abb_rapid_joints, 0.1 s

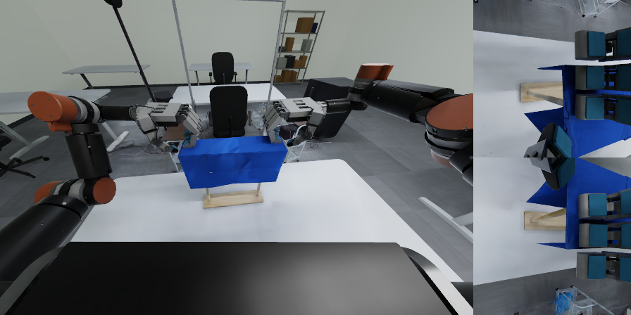R joints 4 83 131 14 -135 -93 82, 534 -183 387, -5 5 -100, -47 -88 -2, 16, tips -98 -70 133, -90 -98 126, -65 -115 124, -37 -125 116. L joints 10 82 89 67 88 94 32, 502 199 387, -4 -5 -100, 58 -81 2, 16, tips -99 72 132, -89 99 125, -63 114 122, -33 122 111. Torso joints 513. Base. Head 0 43. Camera 122 -2 707, 72 0 -70, 0 -100 0
T_ROB_R: MoveAbsJ [3.6,83.2,131.3,13.6,-134.9,-92.6,81.8], vmax, fine, tool0;
T_ROB_R: g_MoveTo 16.2;
T_ROB_R: Set_thumb [-98.0,-70.2,132.5];
T_ROB_R: Set_index [-90.2,-97.6,126.4];
T_ROB_R: Set_middle [-65.5,-114.7,123.7];
T_ROB_R: Set_ring [-37.3,-125.5,116.0];
T_ROB_L: MoveAbsJ [9.5,81.7,89.3,67.5,88.1,93.8,31.5], vmax, fine, tool0;
T_ROB_L: g_MoveTo 15.8;
T_ROB_L: Set_thumb [-98.8,71.5,131.7];
T_ROB_L: Set_index [-88.8,98.7,124.8];
T_ROB_L: Set_middle [-62.7,113.6,122.4];
T_ROB_L: Set_ring [-33.4,121.9,110.9];
Set_torso [513.0];
Set_base [0.0,0.0,0.0];
Set_head [0.0,43.0];

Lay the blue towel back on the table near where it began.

T_ROB_R: MoveAbsJ [3.6,83.3,131.3,13.7,-134.8,-92.5,81.7], vmax, fine, tool0;
T_ROB_R: g_MoveTo 9.2;
T_ROB_R: Set_thumb [-98.0,-71.0,131.9];
T_ROB_R: Set_index [-88.9,-95.7,124.9];
T_ROB_R: Set_middle [-63.9,-112.1,121.7];
T_ROB_R: Set_ring [-33.5,-118.3,108.9];
T_ROB_L: MoveAbsJ [9.6,81.9,89.4,67.5,88.2,93.7,31.6], vmax, fine, tool0;
T_ROB_L: g_MoveTo 8.1;
T_ROB_L: Set_thumb [-98.7,72.1,131.3];
T_ROB_L: Set_index [-87.5,96.5,123.0];
T_ROB_L: Set_middle [-61.2,110.9,120.2];
T_ROB_L: Set_ring [-29.1,113.1,100.0];
Set_base [0.1,0.3,0.0];
